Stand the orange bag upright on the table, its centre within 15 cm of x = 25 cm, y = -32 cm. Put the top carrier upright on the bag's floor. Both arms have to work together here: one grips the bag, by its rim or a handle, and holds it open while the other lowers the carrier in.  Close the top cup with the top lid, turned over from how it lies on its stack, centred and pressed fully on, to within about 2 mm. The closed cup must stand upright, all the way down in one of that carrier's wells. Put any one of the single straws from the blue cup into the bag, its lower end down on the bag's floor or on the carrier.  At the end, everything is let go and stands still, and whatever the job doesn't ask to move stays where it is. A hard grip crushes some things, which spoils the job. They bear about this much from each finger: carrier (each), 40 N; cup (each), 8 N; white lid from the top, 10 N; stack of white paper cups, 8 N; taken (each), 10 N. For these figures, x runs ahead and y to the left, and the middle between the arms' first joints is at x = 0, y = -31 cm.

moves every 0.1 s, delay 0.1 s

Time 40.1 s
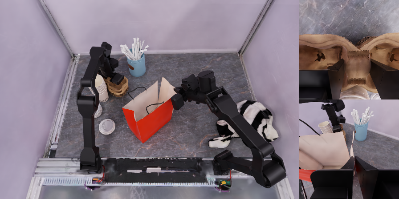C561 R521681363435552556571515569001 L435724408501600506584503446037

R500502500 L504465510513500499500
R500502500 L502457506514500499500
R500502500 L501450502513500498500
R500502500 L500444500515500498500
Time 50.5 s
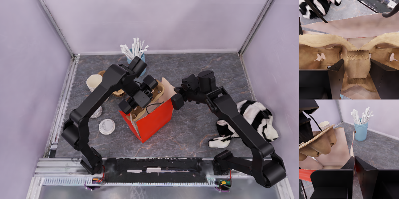C561 R521681364435552556571515569001 L490685349539592503428533439037

R499502500 L496513498496500505500
R500502500 L497511499496500504500
L496512499496500504500
L496513499497500505500
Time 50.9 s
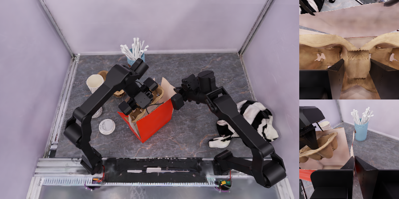C561 R521681364435552556571515569001 L488690348534594498426525438037

R500502500 L497511499497500504500
L498512500497500504500
L498514500497499504500
R500502500 L498511500498500504500
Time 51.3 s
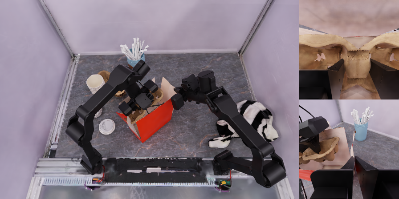C561 R521681364435552556571515569001 L487694348529596494425519437037

L499511501498500503500
R499502499 L500513502498500503500
L500512501498499503500
L500512501499499503500
